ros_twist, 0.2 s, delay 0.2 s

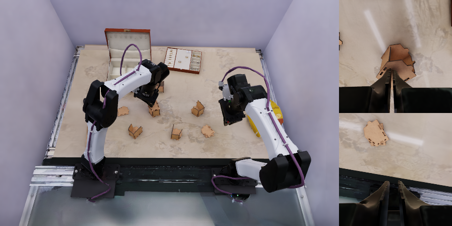R 198 -254 158, 23 7 -97, 26 -97 0, 14. L 316 85 77, 5 25 -97, 95 -31 -4, 3. Camera -193 -7 960, 47 0 -88, 3 -100 2

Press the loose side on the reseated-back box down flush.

right_twist: {linear: {x: 0.000, y: 0.000, z: 0.000}, angular: {x: 0.00, y: 0.00, z: 0.00}}
right_gripper: {position: 0.014}
left_twist: {linear: {x: -0.002, y: 0.002, z: 0.037}, angular: {x: 0.01, y: 0.01, z: 0.00}}
left_gripper: {position: 0.002}
